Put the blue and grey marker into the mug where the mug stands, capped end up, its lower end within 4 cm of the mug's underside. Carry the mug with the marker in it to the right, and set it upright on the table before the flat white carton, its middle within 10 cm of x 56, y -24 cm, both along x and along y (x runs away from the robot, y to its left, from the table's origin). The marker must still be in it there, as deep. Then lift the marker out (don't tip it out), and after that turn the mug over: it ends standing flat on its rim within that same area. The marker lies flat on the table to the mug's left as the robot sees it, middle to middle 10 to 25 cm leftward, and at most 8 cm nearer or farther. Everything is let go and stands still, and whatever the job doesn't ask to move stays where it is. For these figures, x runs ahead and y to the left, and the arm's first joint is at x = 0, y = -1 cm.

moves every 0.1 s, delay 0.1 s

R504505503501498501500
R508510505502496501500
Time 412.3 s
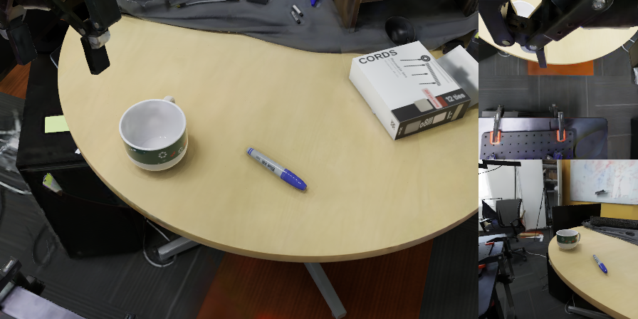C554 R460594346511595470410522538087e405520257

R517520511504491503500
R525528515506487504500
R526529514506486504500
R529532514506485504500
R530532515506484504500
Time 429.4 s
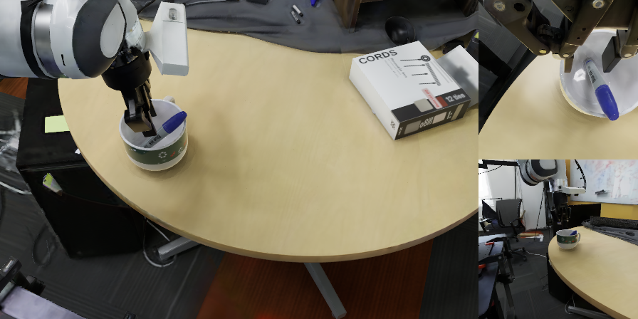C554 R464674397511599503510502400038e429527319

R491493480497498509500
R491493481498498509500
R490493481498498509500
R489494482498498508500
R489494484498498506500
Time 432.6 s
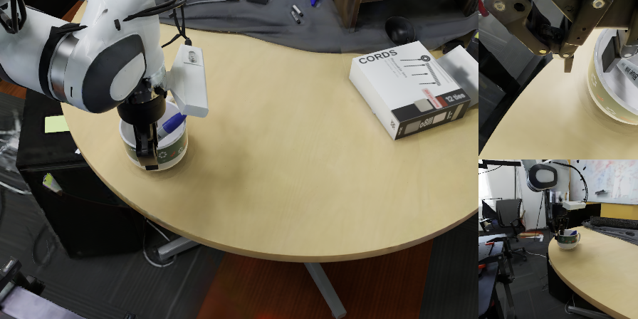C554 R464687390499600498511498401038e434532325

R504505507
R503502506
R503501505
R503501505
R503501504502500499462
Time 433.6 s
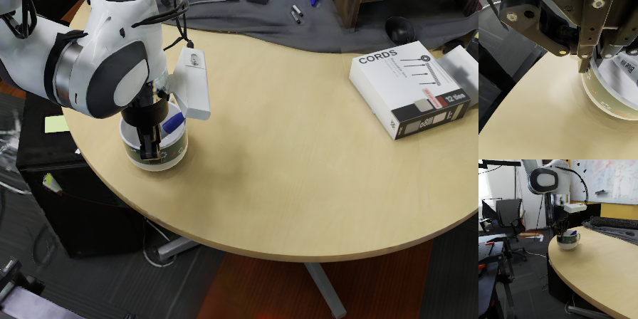C554 R465689392500600500511500401007e435534327

R500501499500500500493
R500501499500500500493
R500499499
R500496499
R498491499500503500493
R497486499500507500493
R493482499500513500493
R490478499499518500493
R487477497499521500493
R486475496499522500493
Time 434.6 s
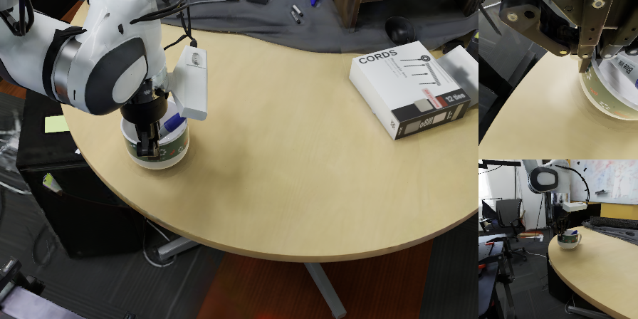C554 R464688392499600500499500400006e435533326

R489475497500518499493
R491475497500515499493
R493477496500510500493
R495479496500507500493
R496481496500505500493
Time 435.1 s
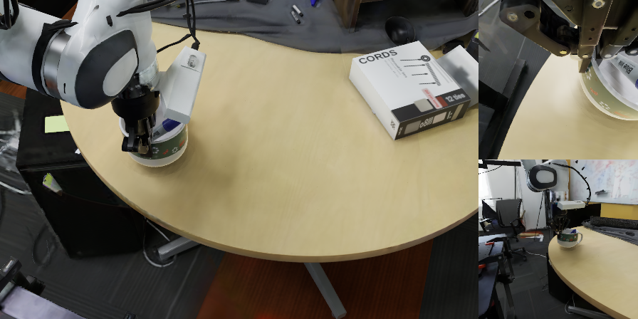C554 R462686393500600500485500401006e432532325

R497482496500504500493
R496482496500503500493
R496482496500503500493
R496483497
R497486499
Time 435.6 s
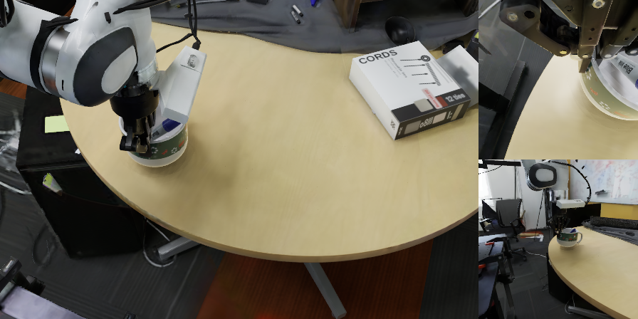C554 R461683392499600499483499402006e431531324

R498491500
R500496500
hold
R502503500
R502504501
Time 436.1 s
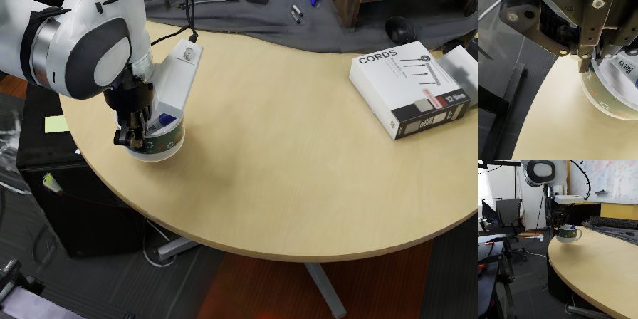C554 R460680391499600500482500402006e430529321

R502504502
R502503502
R502503503
R502503503
R502503503
R502503503
R502502503
R502501503
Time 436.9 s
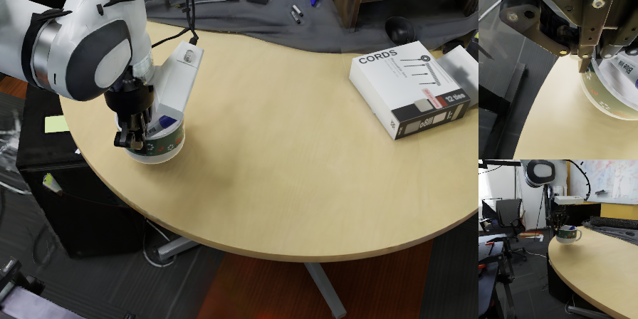C554 R461681391499600499482499402006e430529321

R501500503
hold
hold
hold
hold
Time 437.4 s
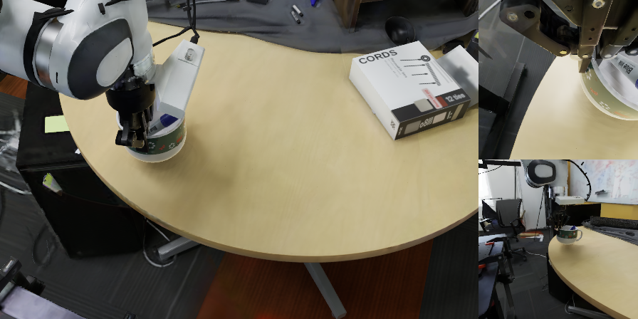C554 R461681392500600499482499402006e430529322

hold
R501500499501502500493
R501500498501505500493
R503500497500511500493
R504500495500517500493
R506500494500522500493
R507500494500526500493
R509501494500528499493
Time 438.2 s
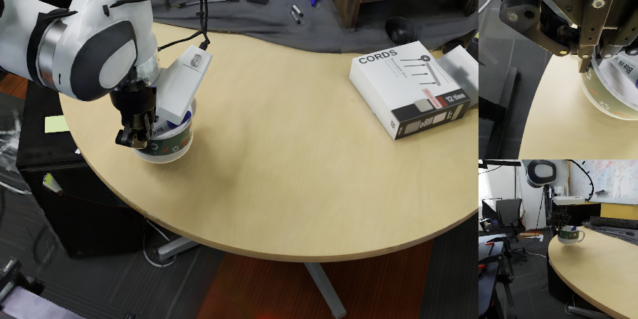C554 R463681391499600500467500406006e431529322

R509501494500529499493
R508501495500530499493
R508501497500530499493
R508500498500529499493
R510500500500529499493
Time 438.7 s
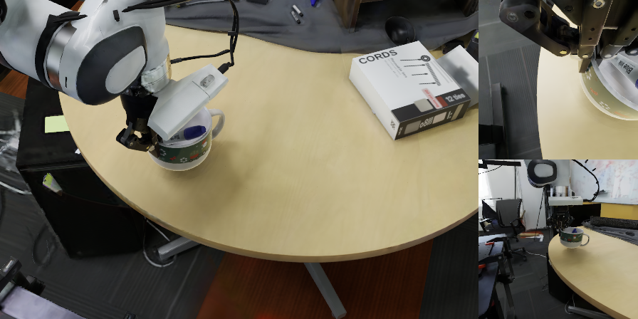C554 R467681389499600500434500425006e431530322

R511500501500529500493
R513501503499529500493
R514501503499529500493
R514502504499529500493
R514502504498529500493
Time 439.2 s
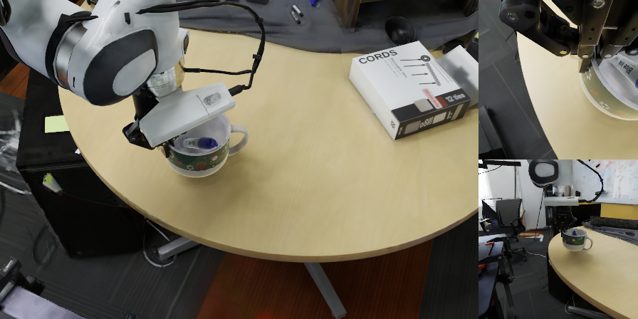C554 R473681390500600502412501452006e431530324

R514501504498529500493
R515501504498529500493
R516501504498529501493
R517501504498529501493
R518502504498529501493
